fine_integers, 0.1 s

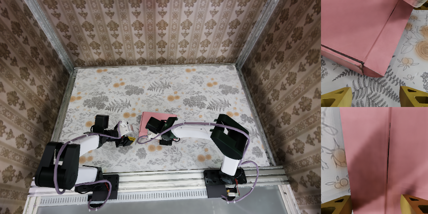R 216 -35 34, 31 -3 -95, 94 -14 31, 42. L 222 146 50, 23 -79 -57, -96 -29 1, 39. Camera -146 25 935, 52 -3 -86, -5 -100 1
21624,-3528,3405,21905,18864,3191,4184,22189,14592,5020,19154,-14127,9847,3924

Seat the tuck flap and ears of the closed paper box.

21199,-3677,3410,22331,19609,2074,3958,22172,14573,5036,19146,-14120,9846,3958
